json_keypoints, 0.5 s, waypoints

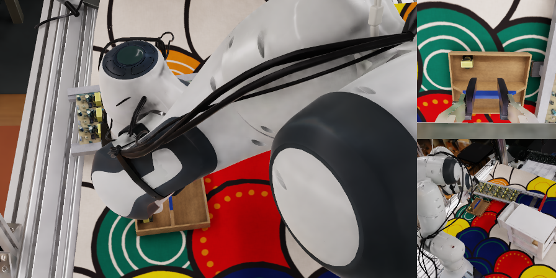R 428 282 80, 2 0 -100, 99 14 2, 27. Camera -7 207 892, 54 -3 -84, -2 -100 2
{"arm": {"points": [425.6, 281.7, 200.4, 404.8, 278.8, 80.0, 450.9, 285.4, 80.9]}}

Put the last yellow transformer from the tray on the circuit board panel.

{"arm": {"points": [392.5, 288.6, 195.6, 369.3, 286.3, 75.5, 416.2, 293.1, 75.7]}}
